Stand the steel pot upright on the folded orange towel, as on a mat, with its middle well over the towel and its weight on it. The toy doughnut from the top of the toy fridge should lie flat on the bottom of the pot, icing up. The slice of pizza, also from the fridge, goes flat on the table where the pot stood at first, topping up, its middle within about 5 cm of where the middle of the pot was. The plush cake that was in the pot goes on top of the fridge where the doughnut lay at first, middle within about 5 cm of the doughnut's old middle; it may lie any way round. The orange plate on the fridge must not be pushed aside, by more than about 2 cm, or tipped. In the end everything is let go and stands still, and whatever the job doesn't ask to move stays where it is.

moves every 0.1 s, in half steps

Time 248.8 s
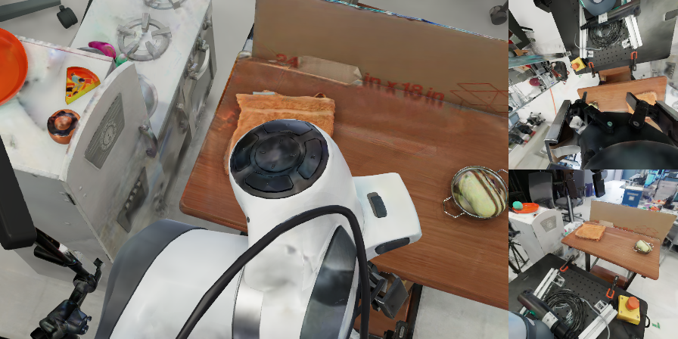C564 R519680303525597500418521553089e471607186

R516510513500492502479
R529518526497484504479
R561538553497474505482
R587554575494466507492
R611570594492462509500
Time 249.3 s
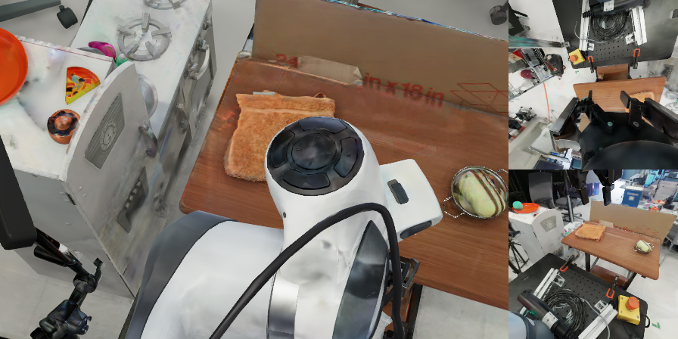C564 R526684309523597504412519543068e475602193

R625580607490458510500
R635584619487454512500
R639584628487450512500
R643584631488448510500
R644586633488448510500
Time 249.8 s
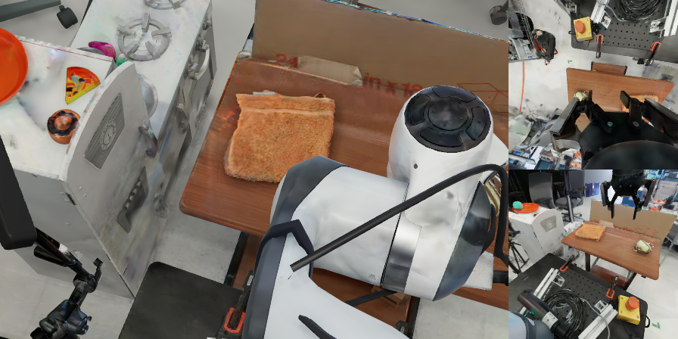C564 R548698328514599505402513515068e492589223

R646586634488446508500
R641586637488446510500
R637588640490446510500
R634590642492448511500
R631596637494450511500
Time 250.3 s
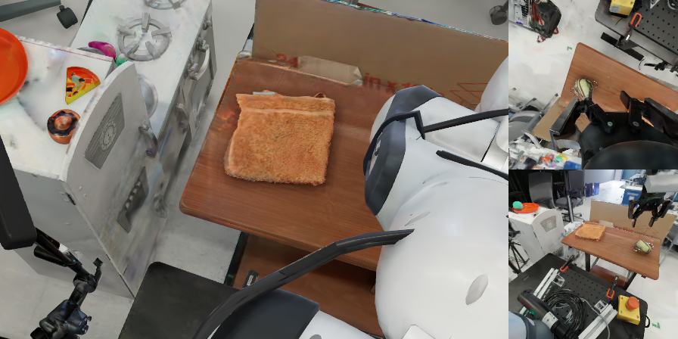C564 R569712346508600503401508486068e509591254

R629602630494452511500
R611606608494456511500
R589606592494460511500
R558592567496466509500
R533576550498474508500
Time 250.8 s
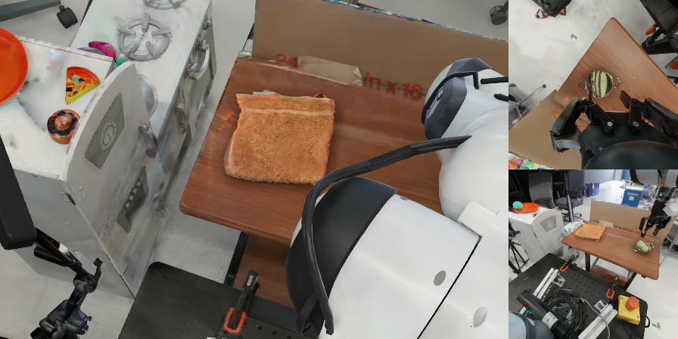C564 R588733362503600499409502459068e524607279

R516542534501482506500
R507514524503490507500
R504494519503494505500
R503486515504496503500
R502488511
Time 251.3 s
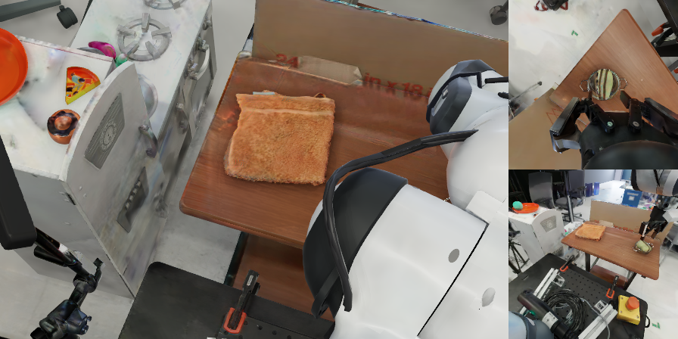C564 R590738365501600499411501455068e527611283

R500490508
R499492506
R500494502
hold
hold
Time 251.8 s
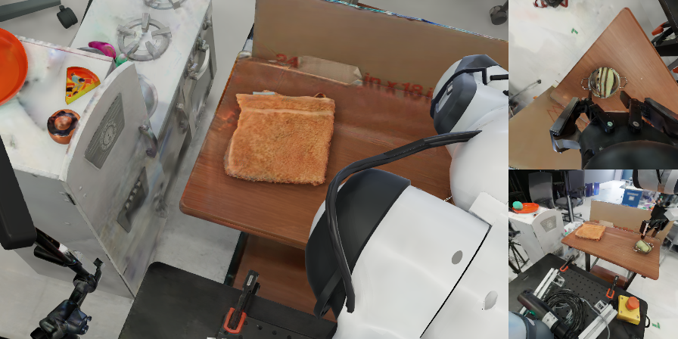C564 R590737366500600500411500453068e528611283

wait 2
R498520500
R496538497
R496558497500498500500
R498570498
R502570500
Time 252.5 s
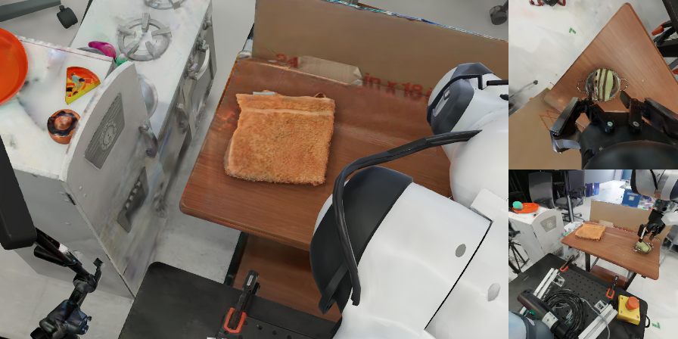C564 R588743365499600499412498453068e529614285

R505562503
R505548505
R507536506
R507522507
R507512507
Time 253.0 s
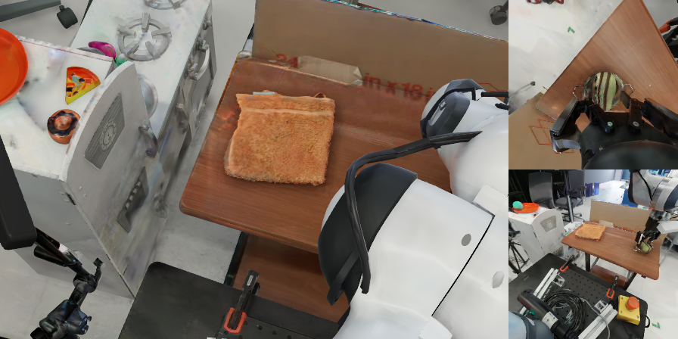C564 R588751365499600498412498453068e531617287

R506506509
R506504509
R507504507
R507504507
R507506506
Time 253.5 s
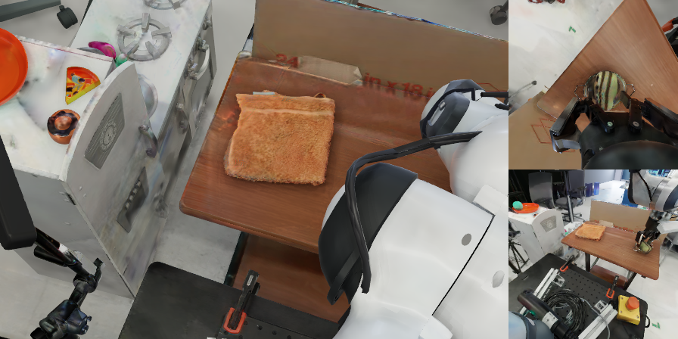C564 R589751365499600499412499453068e531618287

R504506503
R502504500500500500460
R500502500500500500460
R500500500500500500460
R500498500500500500460
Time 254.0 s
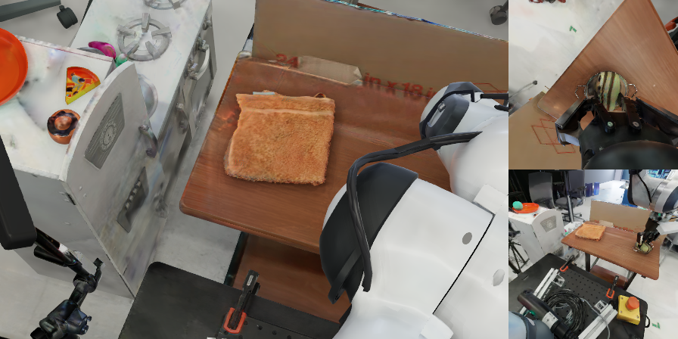C564 R589752366500600500412500453043e531618288

R500498500500500500460
R500498500500500500460
R500498500500500500460
R500498500500500500460
R500478500
R500460500
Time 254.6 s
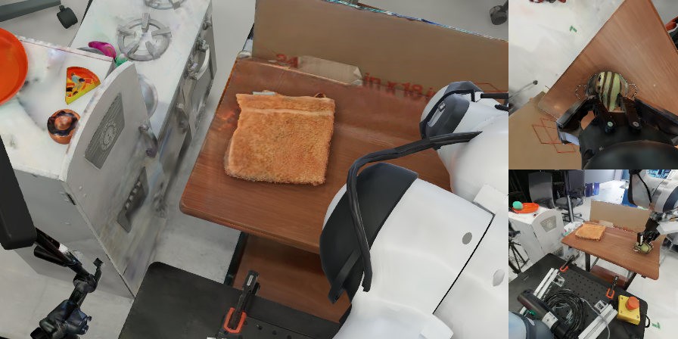C564 R589751366500600500412500453041e531617287

R486430489500492500490
R473404474498484502490
R433418439498466502490
R399442406496452501490
R380478386494436501490
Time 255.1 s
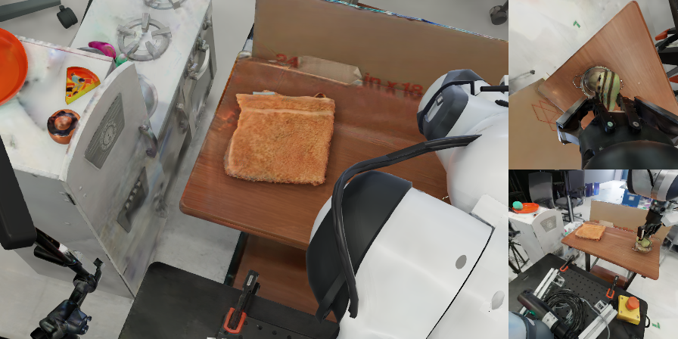C564 R583741363499600502421500439041e528610282

R382502380496426497490
R401516394496420497490
R421522408499418496490
R445524430499422496490
R464524446499426496490
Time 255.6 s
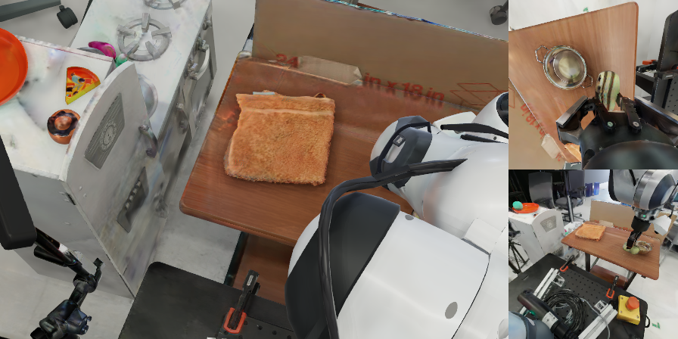C564 R567747350498600500459499409041e524603274

R479520461499444496490
R490518471499460496490
R496514481501478496490
R499514485499488496490
R498514487498492498490
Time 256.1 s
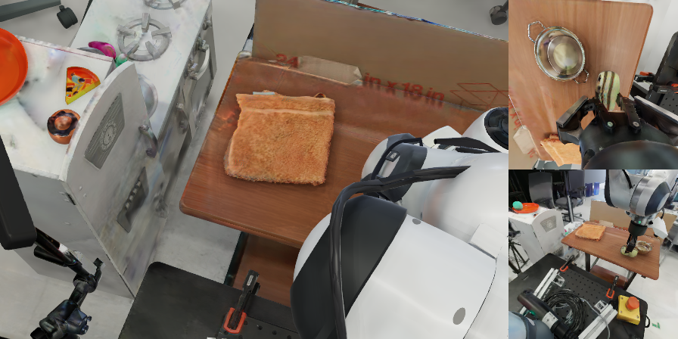C564 R565750347499600501478500403041e525603274

R500516490498494498490
R500512490
R500510490
R500506492
R500504492
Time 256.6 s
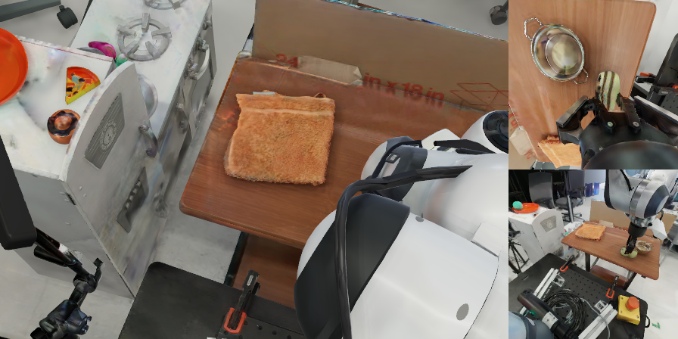C564 R565751347498600501479500402041e525604274

R500502492
R502502492
R500502492
R499502494
R499502496
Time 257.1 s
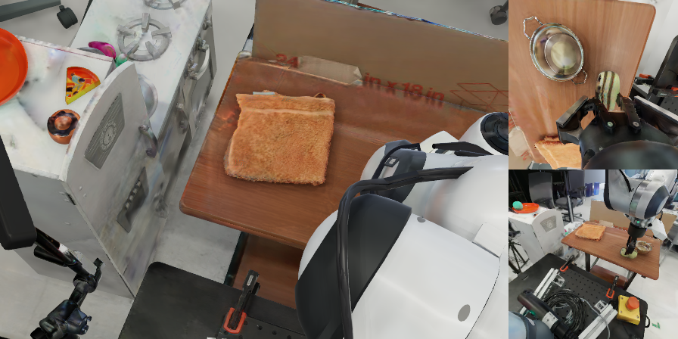C564 R565752346499600500481500402041e526604274

hold
hold
hold
hold
hold
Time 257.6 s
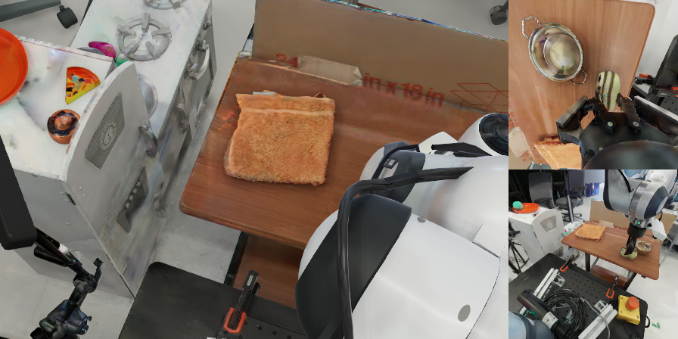C564 R565752346499600500481500402041e526604274

R500498500500502500527
R500498500500502500527
R500498500500500500527
R500498500500500500521
R500480500500500500512
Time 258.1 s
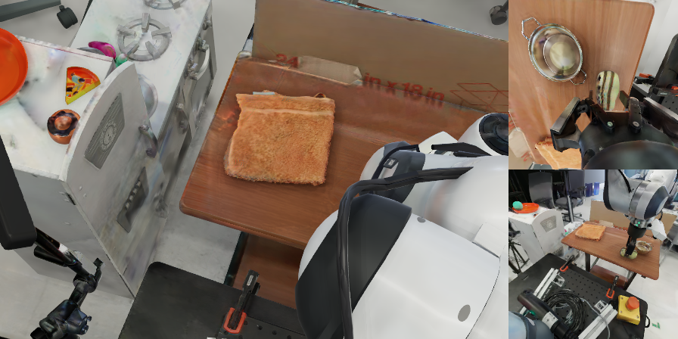C564 R565752346500600500480500402067e525604274

R500462500
R515434505
R529412508
R563418519498498502469
R594434531498496502469
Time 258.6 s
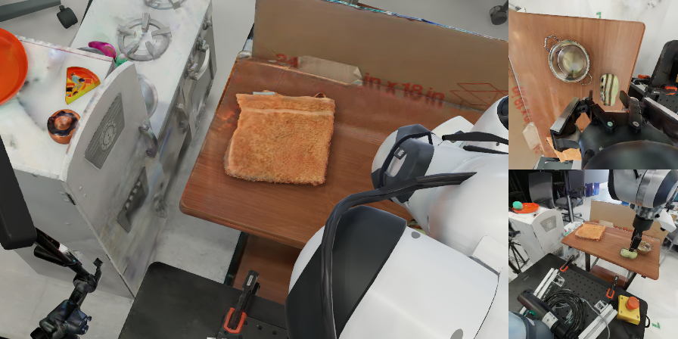C564 R569743348501600501479501402066e524601271

R603466537497494504472
R600494539497494504482
R577526534497494505492
R556548528495492505500
R531546521495492505500
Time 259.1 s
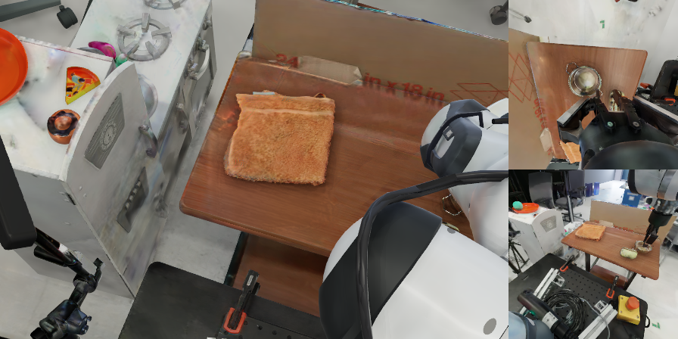C564 R585739353502600502479502402038e529605273

R518532514495494505500
R510518510497494504500
R509506506497494504500
R507502504498494502500
R505502503497494504500
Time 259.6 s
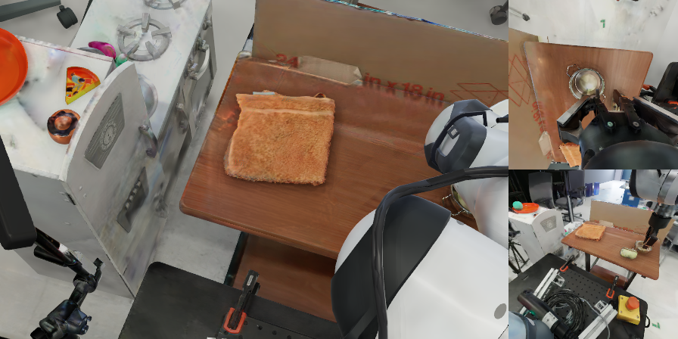C564 R587742354501600501480501402038e532608275

R504504501497496504500
R502506502
R500506502
R497504504
R495502503
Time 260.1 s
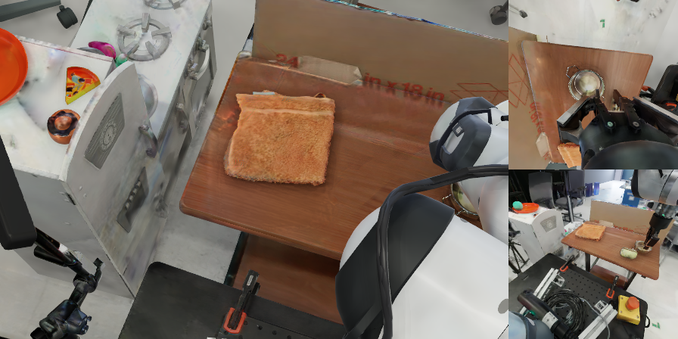C564 R588743354500600500482500402038e533609276

R495498503
R496496501
R498496500
hold
hold
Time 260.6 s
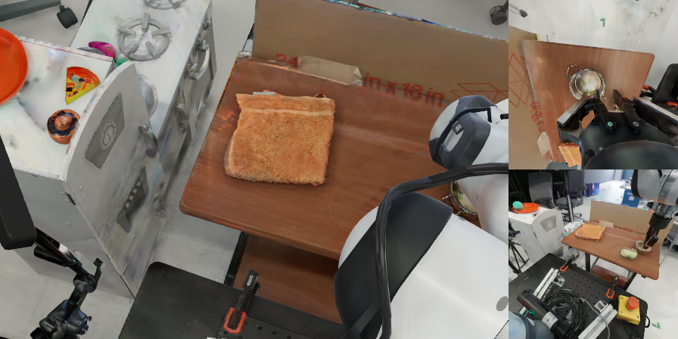C564 R587743355499600500481500402038e533609276

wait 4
R498514500
R498530502
R498546502
R497560504
R501562506
R504558509
R506548509
